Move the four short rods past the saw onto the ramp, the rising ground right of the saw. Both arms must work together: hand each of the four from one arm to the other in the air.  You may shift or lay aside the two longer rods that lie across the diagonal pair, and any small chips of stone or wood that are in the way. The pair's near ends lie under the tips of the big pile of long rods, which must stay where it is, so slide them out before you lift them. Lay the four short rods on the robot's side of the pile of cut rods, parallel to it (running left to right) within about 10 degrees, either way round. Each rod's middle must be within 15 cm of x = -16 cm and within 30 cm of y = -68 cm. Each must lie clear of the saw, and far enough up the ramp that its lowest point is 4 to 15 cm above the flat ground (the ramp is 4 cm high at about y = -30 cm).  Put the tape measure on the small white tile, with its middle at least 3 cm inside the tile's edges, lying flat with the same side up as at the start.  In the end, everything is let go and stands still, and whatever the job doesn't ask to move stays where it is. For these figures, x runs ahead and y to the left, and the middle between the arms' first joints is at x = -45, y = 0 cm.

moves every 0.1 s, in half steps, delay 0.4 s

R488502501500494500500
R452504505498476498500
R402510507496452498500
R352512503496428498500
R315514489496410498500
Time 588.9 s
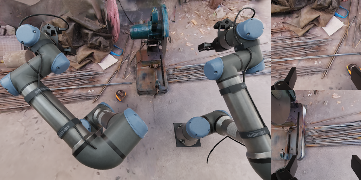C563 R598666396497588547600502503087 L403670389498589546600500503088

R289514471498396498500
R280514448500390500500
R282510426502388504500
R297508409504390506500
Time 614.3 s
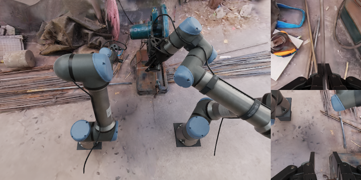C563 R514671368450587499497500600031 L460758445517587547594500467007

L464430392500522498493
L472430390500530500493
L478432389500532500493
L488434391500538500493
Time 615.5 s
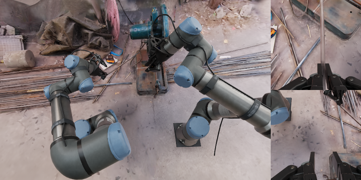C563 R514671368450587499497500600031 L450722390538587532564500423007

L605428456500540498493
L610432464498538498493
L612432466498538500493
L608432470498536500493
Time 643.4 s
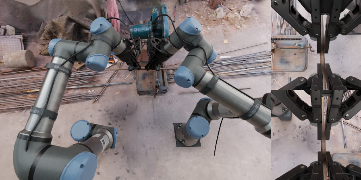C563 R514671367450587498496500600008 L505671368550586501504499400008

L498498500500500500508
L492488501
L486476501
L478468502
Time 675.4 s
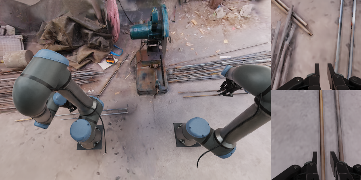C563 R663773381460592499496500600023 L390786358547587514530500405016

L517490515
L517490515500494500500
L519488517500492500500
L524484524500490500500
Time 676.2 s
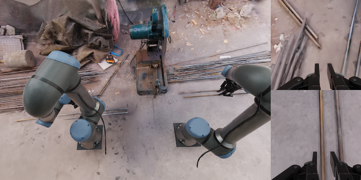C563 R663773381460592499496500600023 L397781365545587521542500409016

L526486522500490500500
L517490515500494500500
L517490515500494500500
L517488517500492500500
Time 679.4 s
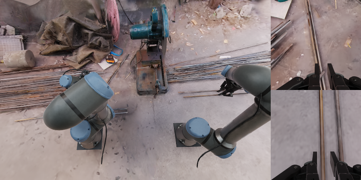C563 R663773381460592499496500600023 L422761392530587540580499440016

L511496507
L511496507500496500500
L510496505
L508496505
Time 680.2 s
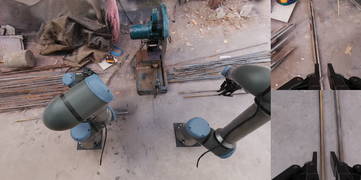C563 R663773381460592499496500600023 L425759395528587542583500445016

L506498504
L506498504500498500500
L506498504
L508498503
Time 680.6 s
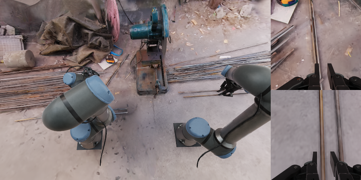C563 R663773381460592499496500600023 L426758396527586542584500446016

L506498504500500500500
L508498503
L506498504500498500500
L508498503
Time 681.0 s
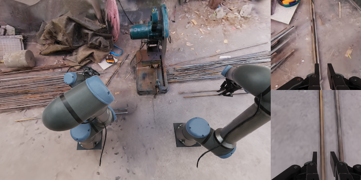C563 R663773381460592499496500600023 L427758396527586543585500447016

L506498504
L506498502
L504500502
L504500500
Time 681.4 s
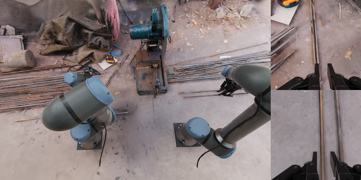C563 R663773381460592499496500600023 L427757397526586543586500448016

L504500500
hold
hold
hold
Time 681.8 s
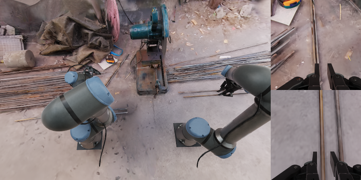C563 R663773381460592499496500600023 L428757397526586543586500448016

hold
L499500508
L494496532498498500500
L487492569
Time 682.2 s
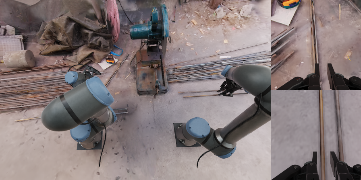C563 R663773381460592499496500600023 L428757397526586543585500448016

L486490609496498502500
L492500643
L509512672496498502500
L530532692
L557552708498496502500
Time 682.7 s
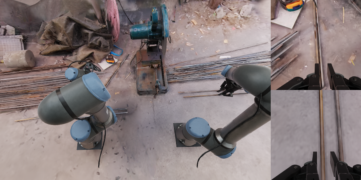C563 R663773381460592499496500600023 L427756405526587542586499449016

L586578710
L615596700500496500500
L636612681502496500500
L648618654502494498500
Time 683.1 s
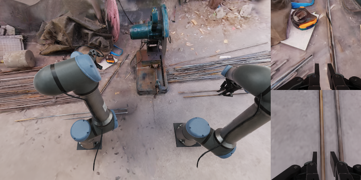C563 R663773381460592499496500600023 L429759437524588541586500450016

L647618622502496498500
L633604589502496498500
L609584558504498498500
L568554531
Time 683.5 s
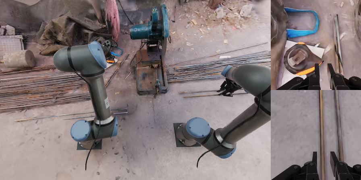C563 R663773381460592499496500600023 L453779476523588542588500452016

L531526512
L506508504
hold
hold
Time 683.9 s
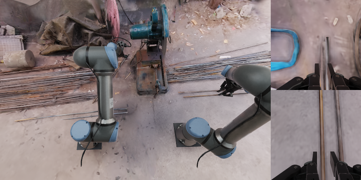C563 R663773381460592499496500600023 L472793488523587544589500454016

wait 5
L505500510
L512498521
L518498529
L516500521
L515500519
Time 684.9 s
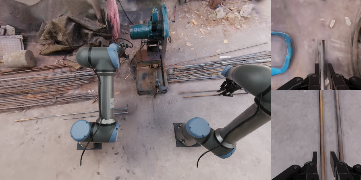C563 R663773381460592499496500600023 L475795489524586544589500454016

L516500521
L520500527
L518500529
L518500529
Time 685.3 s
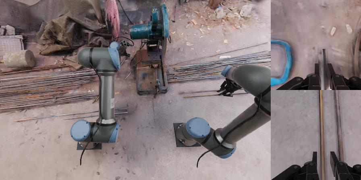C563 R663773381460592499496500600023 L477795494523586544589500454016

L518500527
L518500523
L518504523
L516510523
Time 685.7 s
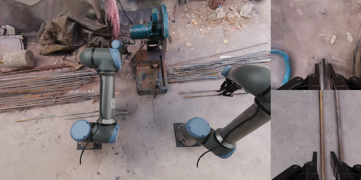C563 R663773381460592499496500600023 L480795499524586545589500454016

L518514525
L511510515
L506512504
L500518494
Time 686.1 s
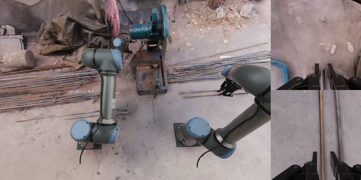C563 R663773381460592499496500600023 L483795503524586545589500454016

L493516484
L488510477
L482502469
L478494476
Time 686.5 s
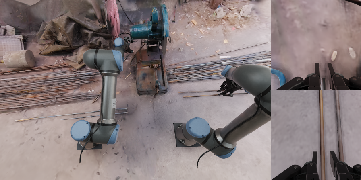C563 R663773381460592499496500600023 L484798505524586544589500454016

L476494474
L478494476
L478494474
L478494476
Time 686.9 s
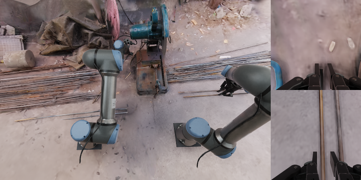C563 R663773381460592499496500600023 L483800501524587544588500453016

L481494481
L485494491
L492496499
L494496500500498500485
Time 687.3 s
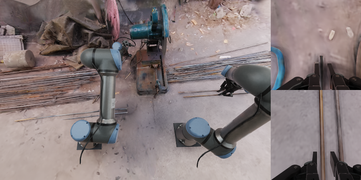C563 R663773381460592499496500600023 L480800496524587544588500453016

L494496502500498500485
L494494502500498500486
L494494502500500500493
L507494508500500500493
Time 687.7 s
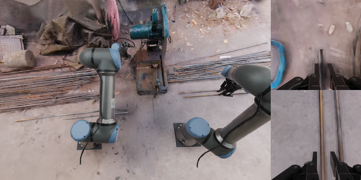C563 R663773381460592499496500600023 L479799494524587544588500453015

L517496513500500500493
L529496518
L529502508
L529502508
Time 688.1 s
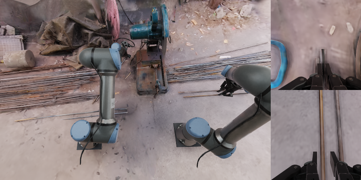C563 R663773381460592499496500600023 L478799494523587544589500454008

L529504510
L537504513
L529504508
L518504501
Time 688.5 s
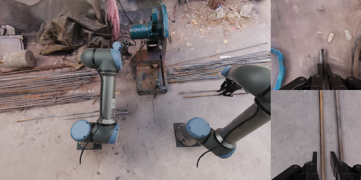C563 R663773381460592499496500600023 L481798497523587544589500454008

L508504497
L508504497500500500514
L508504497500500500508
L508504497500500500508
